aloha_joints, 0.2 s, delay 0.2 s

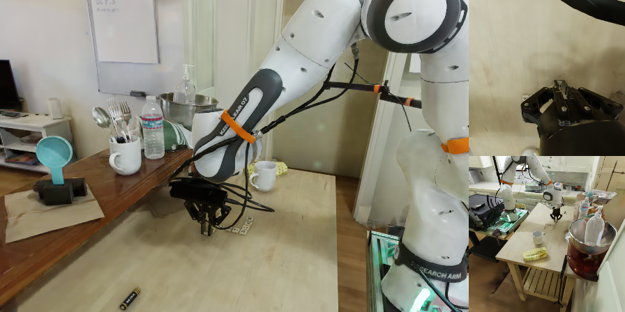R joints 38 21 -31 -131 22 149 72, 528 47 22, 1 0 -100, 99 11 1, 17. Camera 209 639 517, 36 -86 -37, -92 -40 4
[0.660, 0.372, -0.547, -2.291, 0.379, 2.601, 1.262, 0.19]

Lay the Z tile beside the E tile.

[0.653, 0.383, -0.539, -2.298, 0.393, 2.615, 1.268, 0.08]
